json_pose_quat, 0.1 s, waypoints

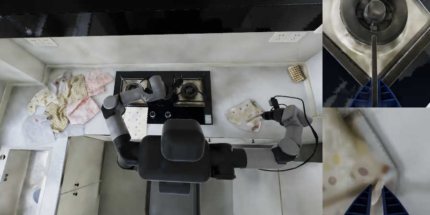R 294 -618 22, 26 10 -96, 8 -99 -8, 12. L 392 -15 102, 12 -40 -91, -68 -70 21, 5. Camera 0 4 1196, 28 7 -96, 3 -100 -7
{"right": {"position": [0.294, -0.618, 0.022], "rotation": [0.046, -0.989, -0.036, -0.135], "gripper": 0.012}, "left": {"position": [0.392, -0.015, 0.102], "rotation": [0.168, 0.912, -0.349, 0.132], "gripper": 0.005}}

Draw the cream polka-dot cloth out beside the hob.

{"right": {"position": [0.299, -0.624, 0.022], "rotation": [0.043, -0.990, -0.033, -0.134], "gripper": 0.000}, "left": {"position": [0.392, -0.016, 0.102], "gripper": 0.000}}
